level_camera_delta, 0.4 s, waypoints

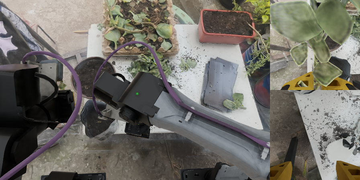R 31 563 124, 7 99 8, 18 -9 98, 51. L -164 467 156, 8 81 57, 99 -12 3, 4. Camera 719, 2 94 35, 100 -2 0

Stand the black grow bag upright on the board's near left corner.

R550500520509537503507 L540510485490456499499
